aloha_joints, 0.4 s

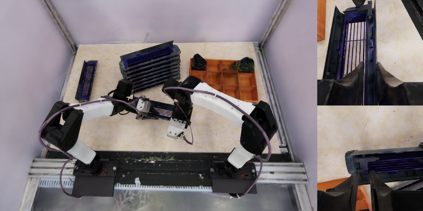R joints 50 91 77 -75 -8 -116, 201 -82 138, -13 12 -98, 26 96 8, 18. L joints -27 90 42 -1 66 56, 223 28 104, -19 -93 -30, -96 24 -15, 18. Camera -184 -40 956, 48 6 -88, 3 -100 -6
[-0.479, 1.566, 0.725, -0.012, 1.147, 0.980, 0.21, 0.868, 1.593, 1.341, -1.303, -0.148, -2.022, 0.20]

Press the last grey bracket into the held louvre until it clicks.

[-0.479, 1.566, 0.725, -0.012, 1.147, 0.980, 0.00, 0.864, 1.610, 1.338, -1.317, -0.185, -2.043, 0.00]
